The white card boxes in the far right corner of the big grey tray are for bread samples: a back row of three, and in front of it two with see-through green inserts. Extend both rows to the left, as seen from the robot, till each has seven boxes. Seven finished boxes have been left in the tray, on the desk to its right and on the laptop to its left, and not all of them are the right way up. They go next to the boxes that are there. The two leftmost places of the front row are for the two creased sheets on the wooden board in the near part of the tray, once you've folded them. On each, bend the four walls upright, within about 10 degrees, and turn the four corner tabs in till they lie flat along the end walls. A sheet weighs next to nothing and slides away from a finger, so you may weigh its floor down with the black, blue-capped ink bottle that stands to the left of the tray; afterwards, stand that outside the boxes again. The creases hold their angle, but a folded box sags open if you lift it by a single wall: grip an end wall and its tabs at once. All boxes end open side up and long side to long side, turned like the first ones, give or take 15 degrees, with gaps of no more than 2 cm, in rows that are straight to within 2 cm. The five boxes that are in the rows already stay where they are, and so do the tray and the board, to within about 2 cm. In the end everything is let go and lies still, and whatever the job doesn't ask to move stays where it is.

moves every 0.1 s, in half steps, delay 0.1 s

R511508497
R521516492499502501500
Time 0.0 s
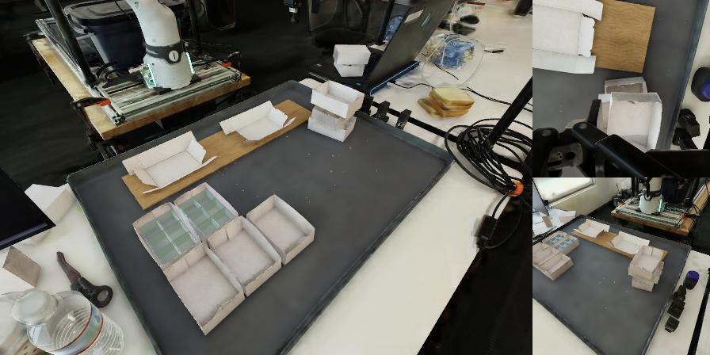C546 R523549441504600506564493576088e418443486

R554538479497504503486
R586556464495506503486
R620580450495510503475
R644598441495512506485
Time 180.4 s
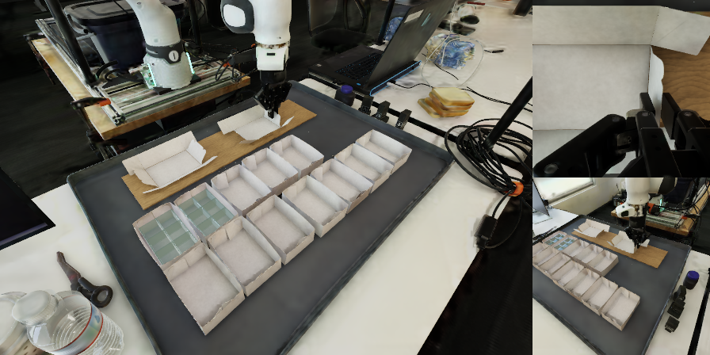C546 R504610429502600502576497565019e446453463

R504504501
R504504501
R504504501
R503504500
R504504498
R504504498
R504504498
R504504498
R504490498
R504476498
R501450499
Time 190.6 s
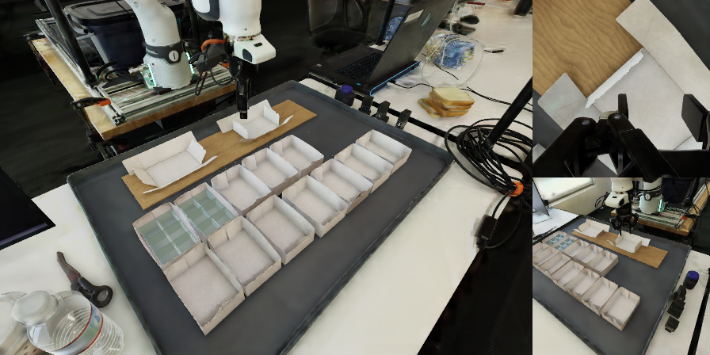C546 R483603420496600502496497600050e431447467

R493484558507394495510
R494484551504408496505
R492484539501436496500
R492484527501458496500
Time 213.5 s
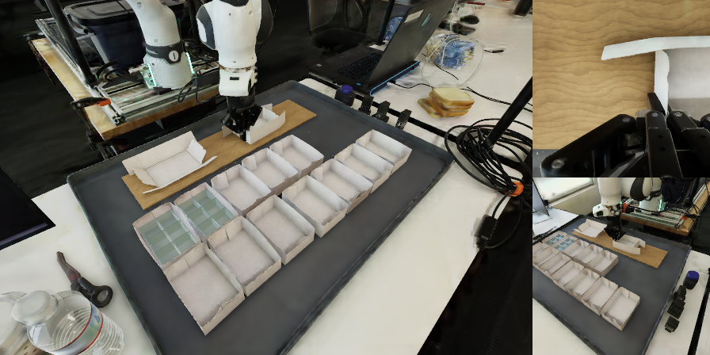C546 R482615405500600500575500566003e447456457

R503500500500500500521
R504498498499500499511
R504498498
R504500501
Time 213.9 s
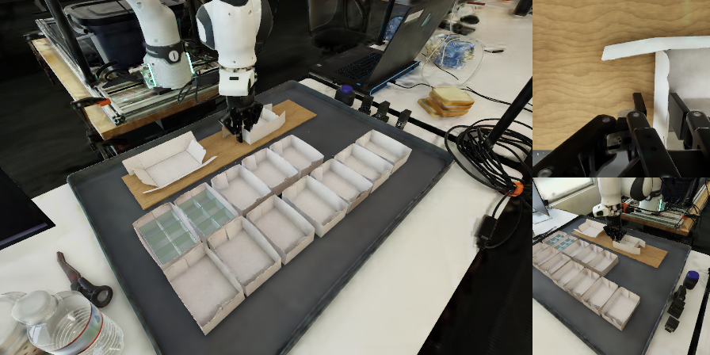C546 R482615405500600500575500566026e447456457

hold
hold
hold
hold
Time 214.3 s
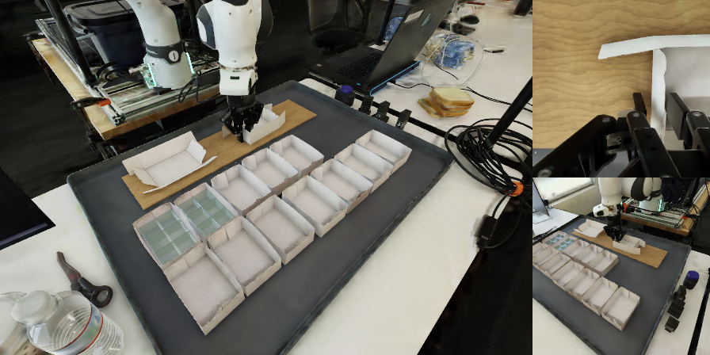C546 R482615405500600500575500566026e446455458

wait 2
R499486499
R499472499
R499440499
R496412502
R490412508503504503500
R484422512504512501500
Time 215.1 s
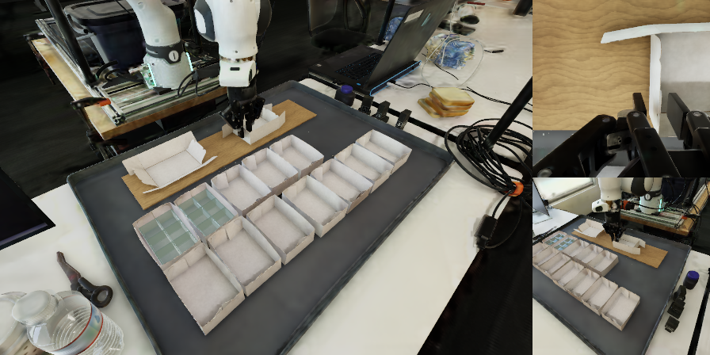C546 R483609404501600498575501566026e442453461

R466450520506536503519
R449474524506556503519
R443490524504564504537
R443496524504564504526
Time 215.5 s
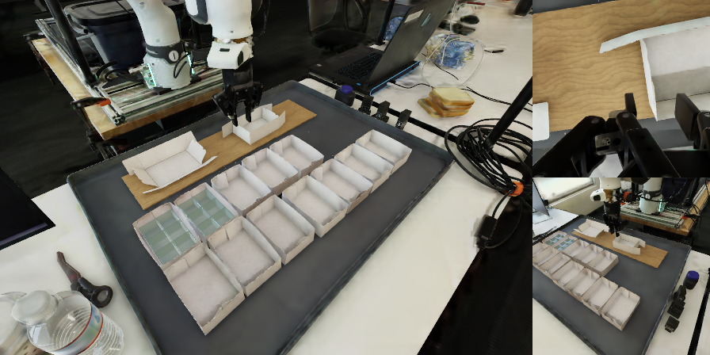C546 R480601406502600499587499550043e433448465

R458496516503546503529
R474494509503530503519
R486494501500514503509
R490494496500506503500
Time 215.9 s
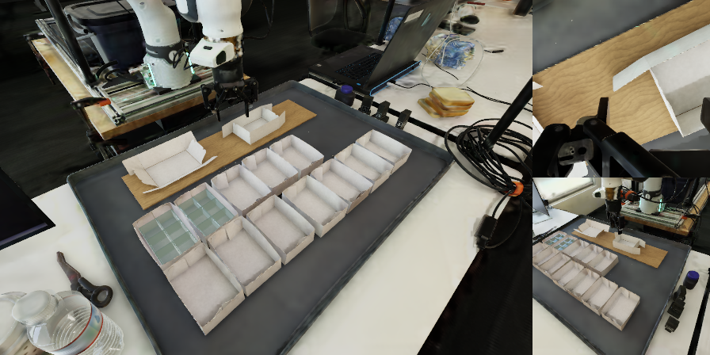C546 R475601409501600500596499528077e429447466

R491496495
R491496495
R493498496
R496498499
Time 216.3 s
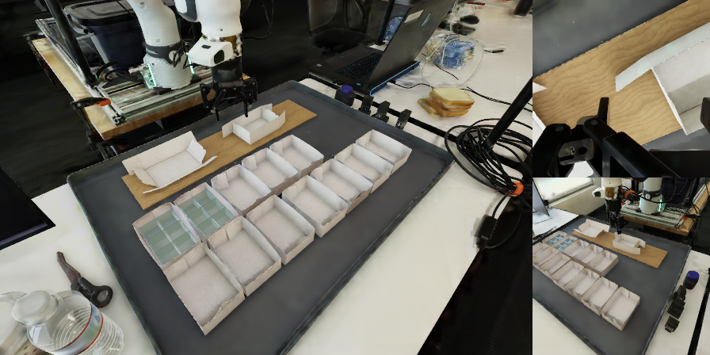C546 R474601408501600500597499526077e429447466

hold
hold
hold
hold
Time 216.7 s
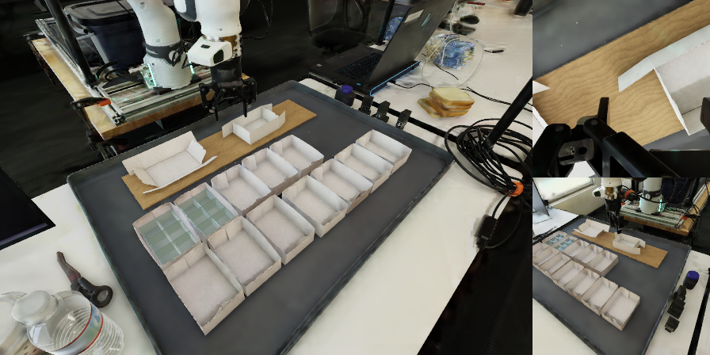C546 R474601409500600500597500526077e428447466

hold
hold
R501500496
R501500496
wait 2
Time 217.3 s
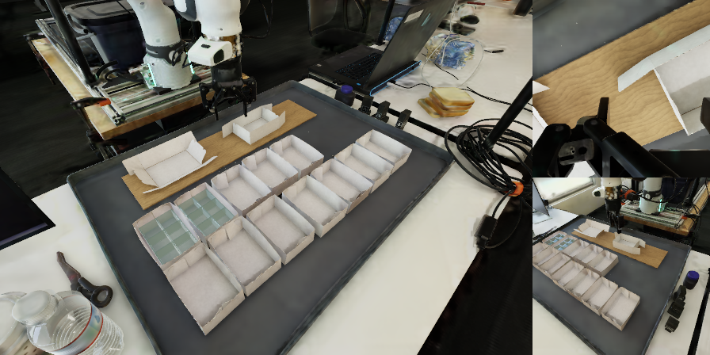C546 R474600409500600500597500526077e428447466

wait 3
R497516500
R497532500
R494558500500496500500
R493580499499494499500
R494590495497492500500
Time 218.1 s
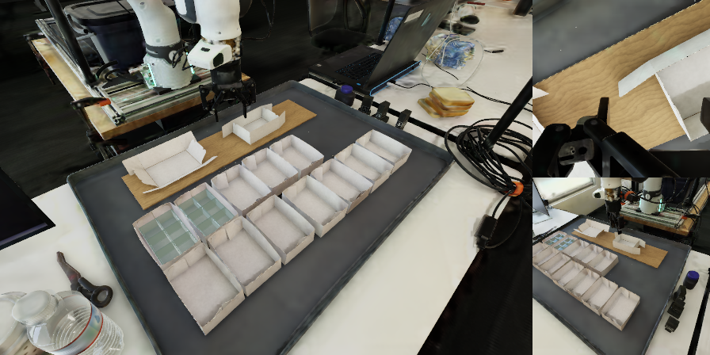C546 R474603410501600502597499526077e431448465

R490592491495494503500
R488576486495494503500
R491558484494496500500
R493534483
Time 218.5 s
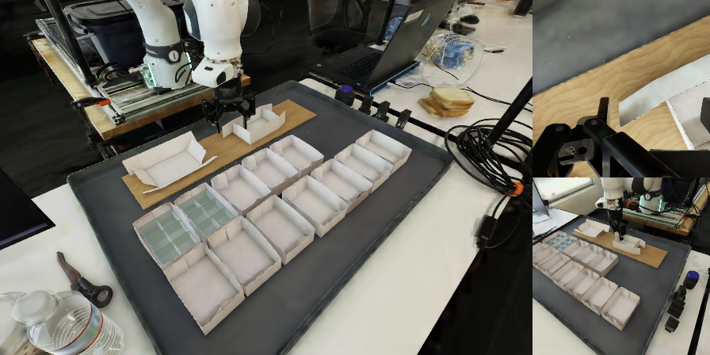C546 R473613411500600502596500528077e441452461

R495516485
R499504486496494499486
R501500487496488499486
R507498490496468499472
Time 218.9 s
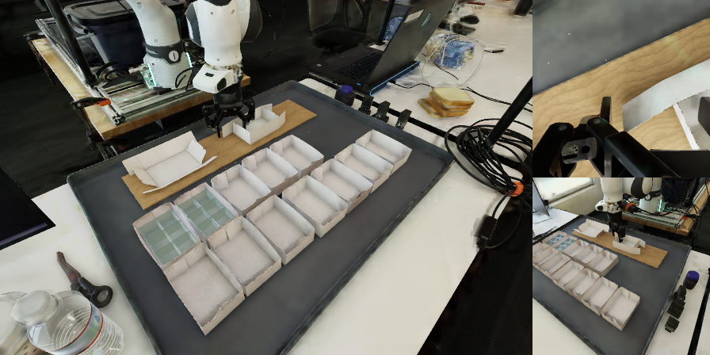C546 R473616410499600502596500529068e444454458

R512498492496448499482
R517498496496438499466
R518498500499436499476
R514500502499446499469
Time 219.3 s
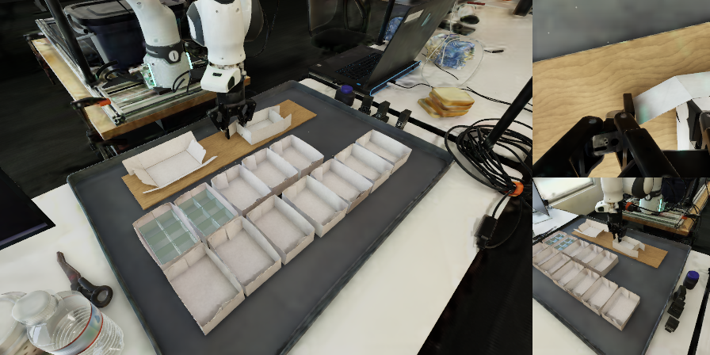C546 R475615409499600501586500551036e444454458

R509502502499456499479
R503502503500472497472
R499502501500484497480
R496502499499490499491
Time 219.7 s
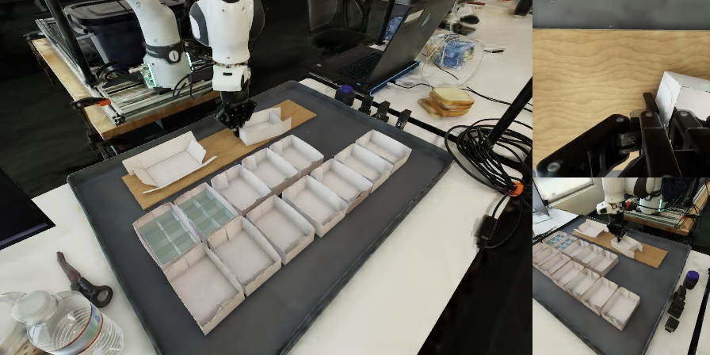C546 R477615410499600500574500567006e444454458

R494502497499494499500
R496502499
R496502499
R496502499
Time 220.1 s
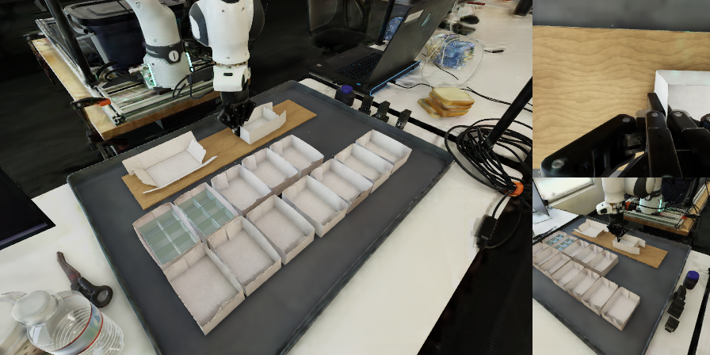C546 R477615410499600501573500569002e443454458

R497500497
R497500497
R497500497
R496500499499500499524
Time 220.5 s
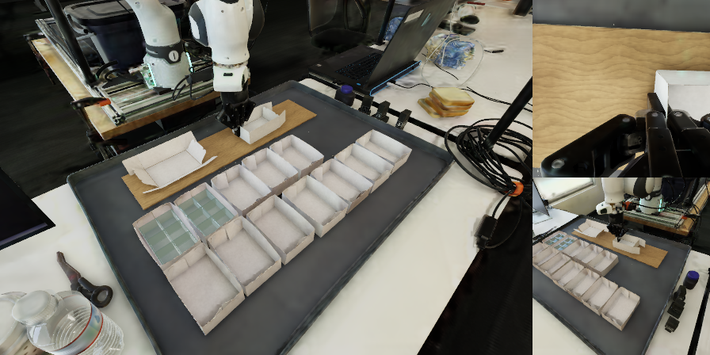C546 R477615410500600501572500569002e443454458

R497502500499500499524
R497502500500500500521
R500500503500500500511
R503500503
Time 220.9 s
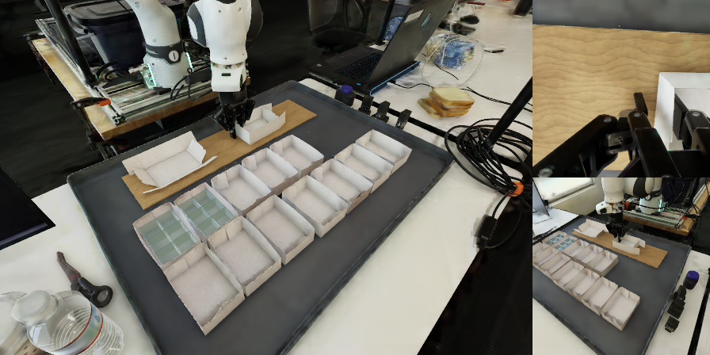C546 R476615409500600500572500569025e443454457

R503500503
R503500503
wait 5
R501486501
R501472501
R500438500
R499408501
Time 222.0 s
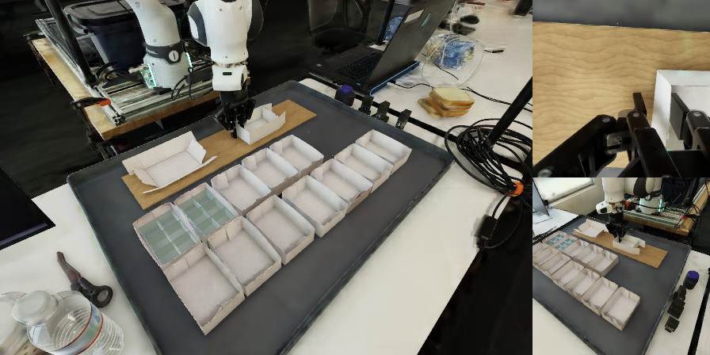C546 R477614409500600499571500570026e442453459

R502408515504500501500
R507418528504496501500
R530444556504482501514
R550470579504468501514
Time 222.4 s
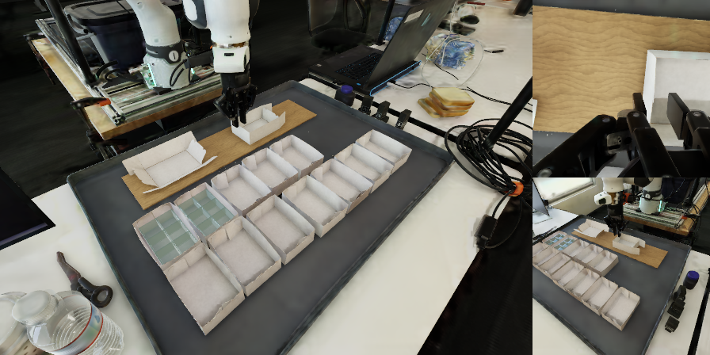C546 R480603409501600498569501572027e434449465

R577486606503454503527
R594494622503442505517
R588496611502444504532
R576496592502448504523
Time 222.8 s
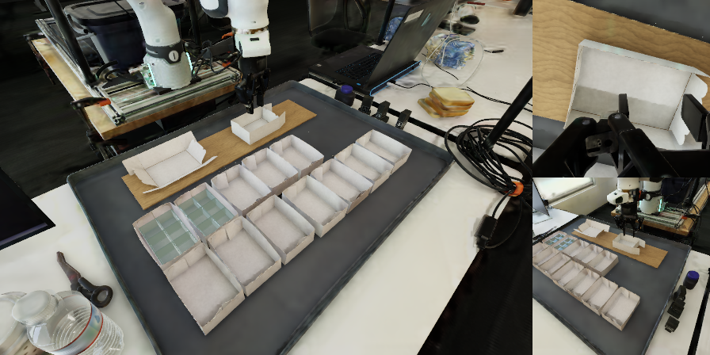C546 R492601425502600499551500586054e433447469

R547496553502464504518
R527496521500478506508
R508498500500488506500
R502500491502494507500
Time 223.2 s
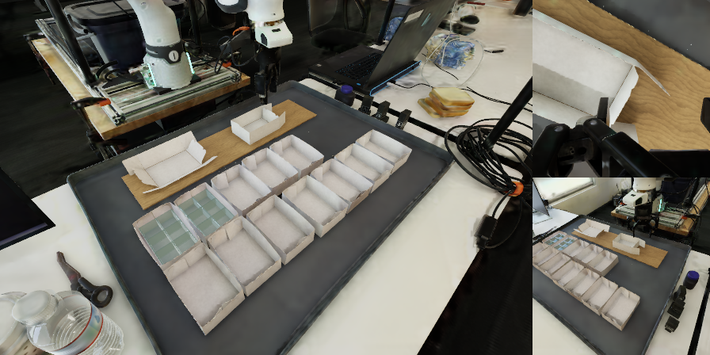C546 R501601436503600499535500594077e435447472

R498500490502496507500
R498500490502498507500
R498500490502498507500
R498500490502498507500
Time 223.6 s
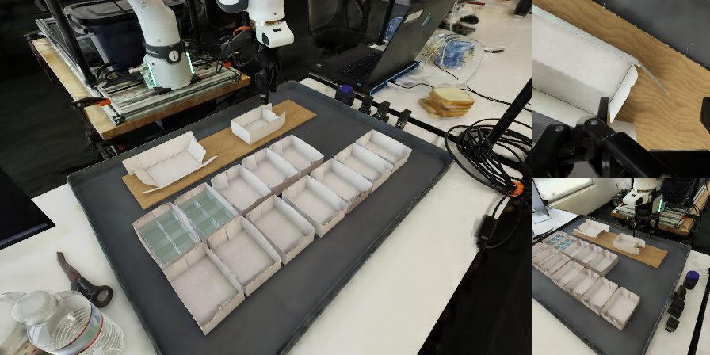C546 R501600436502600500533500594077e435447472

R499500489
R498502490
R497504492
R497504495
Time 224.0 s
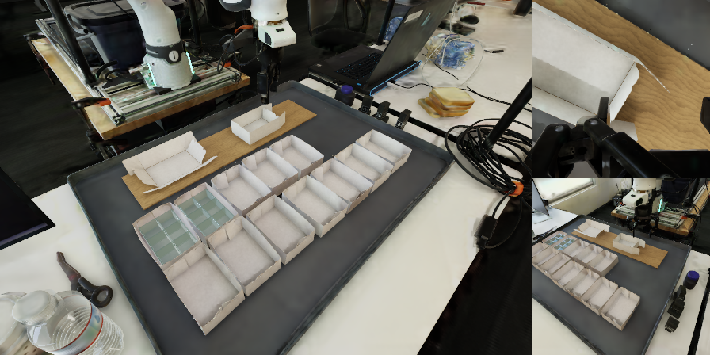C546 R501600435500600500533500595077e435447472

R497504497
hold
hold
hold
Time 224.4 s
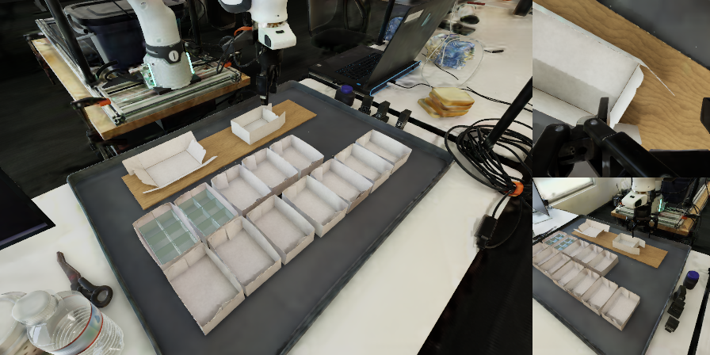C546 R500601435499600500533500595077e436448471

hold
R503512500
R503528500
R505552497
R508574494
R511582494
R514584494
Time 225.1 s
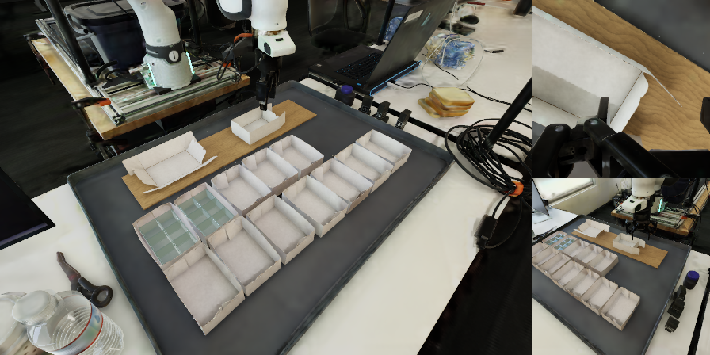C546 R499606434498600500532500595077e441450469

R515568495498504496500
R517550496500504494500
R514526499500504494500
R513508501500502494500
